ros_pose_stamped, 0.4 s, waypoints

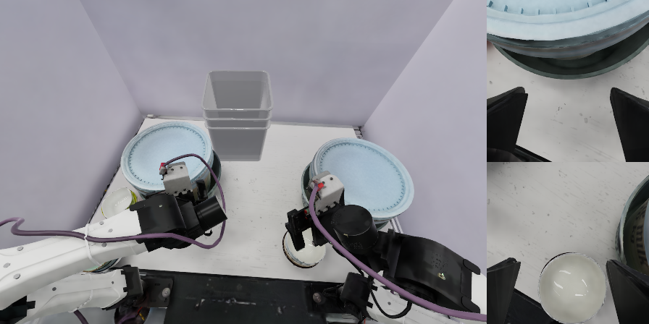R 166 -154 227, 72 38 -58, 46 -89 -1, 85. L 211 174 183, 75 33 -57, 36 -93 -5, 84. Camera -12 0 711, 58 1 -81, 3 -100 1
right_pose: {position: {x: 0.1663, y: -0.1541, z: 0.2272}, orientation: {x: -0.865, y: -0.210, z: -0.442, w: 0.114}}
right_gripper: {position: 0.0854}
left_pose: {position: {x: 0.2113, y: 0.1744, z: 0.1827}, orientation: {x: -0.874, y: -0.152, z: -0.448, w: 0.109}}
left_gripper: {position: 0.0839}

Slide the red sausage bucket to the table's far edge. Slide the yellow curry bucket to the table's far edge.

right_pose: {position: {x: 0.1301, y: -0.2692, z: 0.1918}, orientation: {x: -0.893, y: -0.069, z: -0.445, w: 0.007}}
right_gripper: {position: 0.0850}
left_pose: {position: {x: 0.2371, y: 0.1848, z: 0.1755}, orientation: {x: -0.856, y: -0.192, z: -0.468, w: 0.108}}
left_gripper: {position: 0.0849}
